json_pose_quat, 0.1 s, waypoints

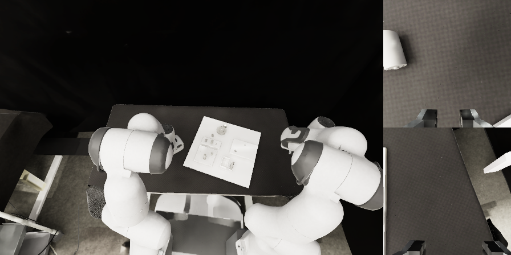R 419 -468 158, 0 0 -100, -28 -96 0, 53. L 381 219 78, -3 6 -100, 64 -77 -7, 21. Camera -145 49 1152, 57 4 -82, 7 -100 1
{"right": {"position": [0.419, -0.468, 0.158], "rotation": [0.001, -0.990, 0.142, 0.001], "gripper": 0.053}, "left": {"position": [0.381, 0.219, 0.078], "rotation": [0.034, -0.941, -0.338, 0.001], "gripper": 0.021}}

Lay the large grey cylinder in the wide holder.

{"right": {"position": [0.420, -0.468, 0.158], "rotation": [0.002, -0.991, 0.137, 0.002]}, "left": {"position": [0.378, 0.244, 0.084], "rotation": [0.022, -0.932, -0.361, -0.004]}}
